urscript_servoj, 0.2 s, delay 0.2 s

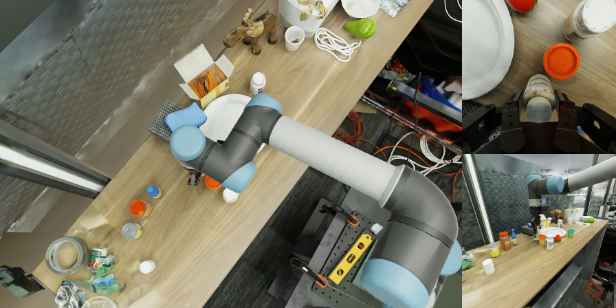R joints -173 -61 74 -103 -90 157, 665 220 84, -1 0 -100, -50 86 0, 40. Camera 474 315 1146, 13 -17 -98, -79 -62 0
servoj([-3.0150, -1.0634, 1.2916, -1.7947, -1.5721, 2.7412])
rq_move(136)

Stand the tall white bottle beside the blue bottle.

servoj([-3.0144, -1.0721, 1.2828, -1.7851, -1.5721, 2.7417])
rq_move(255)
